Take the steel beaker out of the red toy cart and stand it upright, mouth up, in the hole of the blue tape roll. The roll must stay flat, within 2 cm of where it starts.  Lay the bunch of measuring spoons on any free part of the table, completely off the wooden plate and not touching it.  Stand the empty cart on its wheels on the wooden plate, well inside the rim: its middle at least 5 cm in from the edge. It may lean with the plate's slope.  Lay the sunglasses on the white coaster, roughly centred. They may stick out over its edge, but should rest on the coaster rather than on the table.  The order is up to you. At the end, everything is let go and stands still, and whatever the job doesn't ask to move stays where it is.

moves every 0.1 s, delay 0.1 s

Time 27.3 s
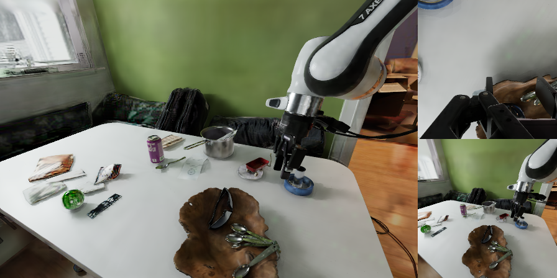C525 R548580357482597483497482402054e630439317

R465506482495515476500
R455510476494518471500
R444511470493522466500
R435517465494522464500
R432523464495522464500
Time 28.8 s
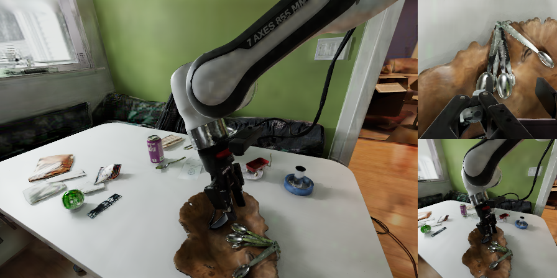C525 R515587330532589467449488415054e595470322

R502506503
R501503501
hold
R500497499
R500497499
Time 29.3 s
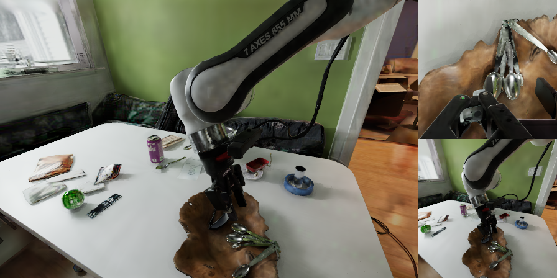C525 R515589332534588468448490415054e594472323

R501498499
R502498499
R502498500
R502498500
R502498500
R502498500
R502498499
R502498499
R502499499
R502500499
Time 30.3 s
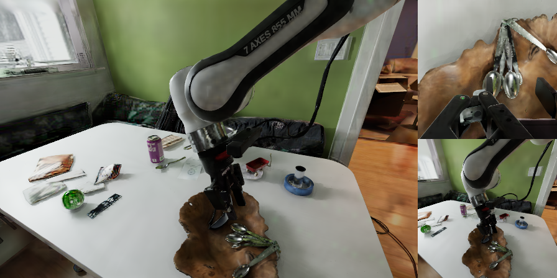C525 R515588332534589469448490415054e594471322

R502500499
hold
hold
hold
hold
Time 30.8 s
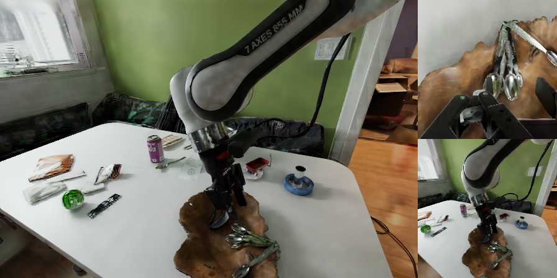C525 R516588331534589469448490415054e594471322

hold
R503513496
R508525492
R511536488
R512544486
R509541487
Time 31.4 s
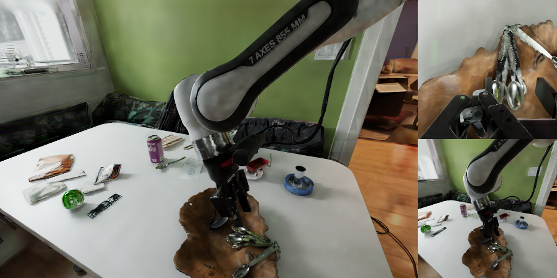C525 R519593329535588468448490415054e594471322

R506537489
R502529492
R499524494
R496517497
R494512498
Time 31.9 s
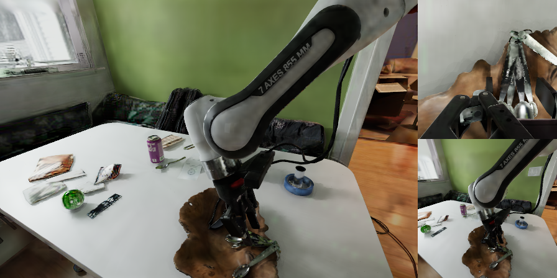C525 R524603326536588468448490415054e594472322

R492509499
R492508500
R492508500
R492508500
R493508499500499502460
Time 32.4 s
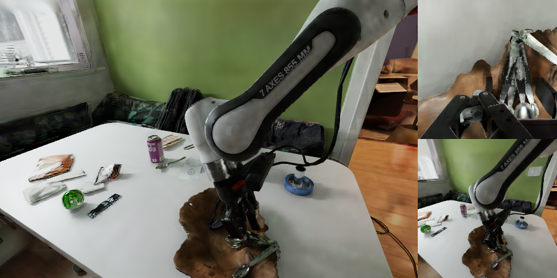C525 R523604326535588468448490415054e594472322

R495506499500499501460
R496504500500499501460
R497503501500499500460
R499503501500499500469
R499503501500500500479
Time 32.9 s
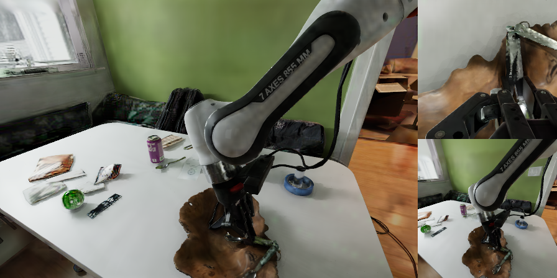C525 R522605325534589469448490415016e593473322

R500502502500500500489
R500502502500500500490
R500502502500500500490
R500502501500500500490
hold
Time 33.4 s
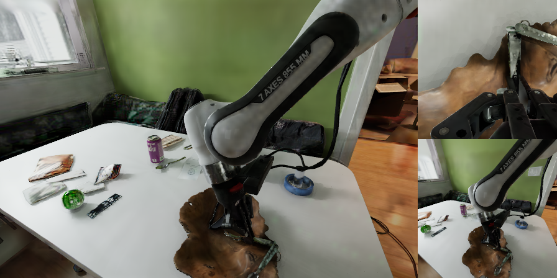C525 R522605325534589469448490415010e593473322

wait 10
R501487500
R501473500
R504447502500495499490
R509422504501490499490
R528412514502480499490
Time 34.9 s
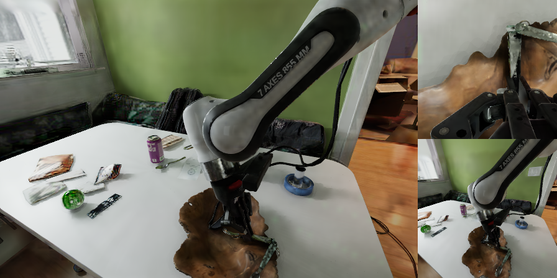C525 R521602326534589469450490414010e594471322

R545411522503473499490
R567438531504467498490
R584467536505464498490
R590500536504463497490
R588522534504462498490
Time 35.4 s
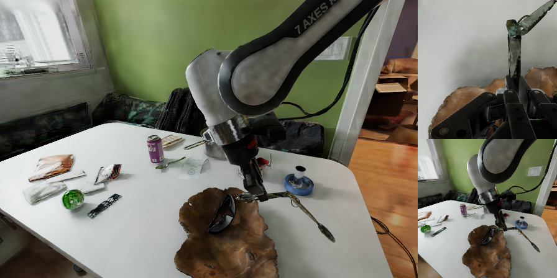C525 R534582338542590488484494402010e603457318

R575533527504466499490
R563536520503470500490
R547530513502476501490
R535525509502480501490
R524519506502485501490
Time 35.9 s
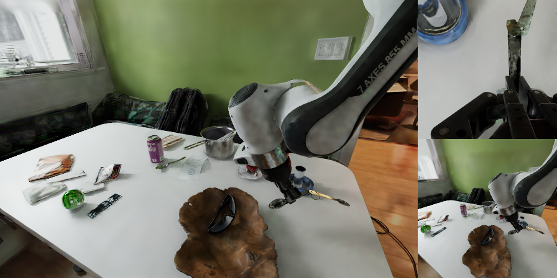C525 R557598350546589509522498403010e607453319

R517518504501488501490
R511516502500493501490
R508514501500496501490
R505511501
R503508500
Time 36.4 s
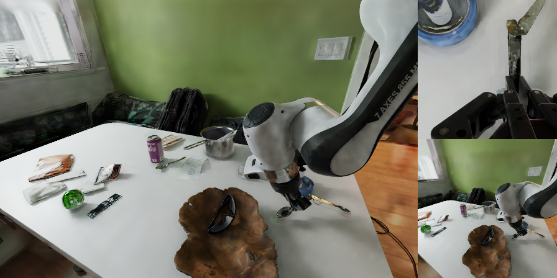C525 R562607351544589514533499406010e606455320

R502505500
R501505500
R501505500
R501505499
R501505499
R501505499
R501505499
R501505499
R501505499
R501505499
R501505499501500502530
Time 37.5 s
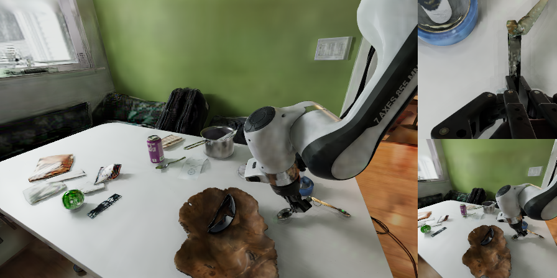C525 R562608352544588515534499406010e605456321

R501505499501500502530
R501505499501500502529
R502502499501500501519
R501497499501501501510
R501495499
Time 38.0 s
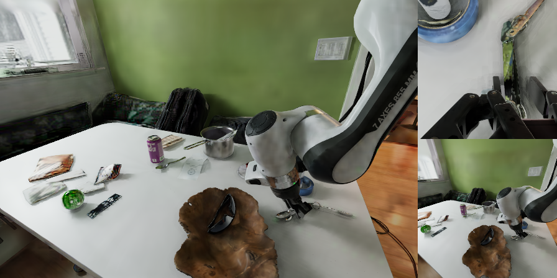C525 R562611352543589515535499406039e605457321

R501494499
R501494499
R502494499
R502495499
R501496499
